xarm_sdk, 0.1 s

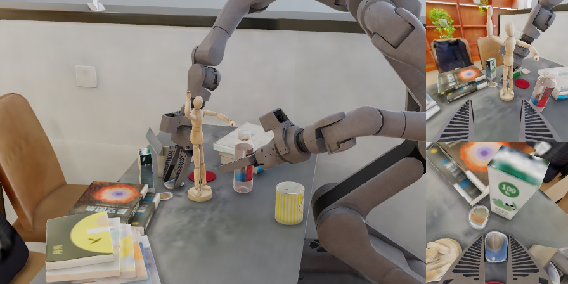R 576 94 21, 28 24 -93, 66 -75 0, 48. L 373 315 185, 66 -56 -50, -64 -77 1, 99. Camera 363 1788 845, 5 -92 -38, -100 -5 0
right.set_servo_cartesian([575.6, 93.8, 21.3, 179.7, -21.9, 41.3])
right.set_gripper_position(341)
left.set_servo_cartesian([373.2, 315.0, 184.9, 179.4, -60.2, -39.4])
left.set_gripper_position(703)

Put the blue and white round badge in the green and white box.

right.set_servo_cartesian([576.4, 96.6, 23.0, 179.7, -21.9, 41.4])
right.set_gripper_position(298)
left.set_servo_cartesian([373.2, 315.0, 185.1, 179.3, -60.2, -39.4])
left.set_gripper_position(707)
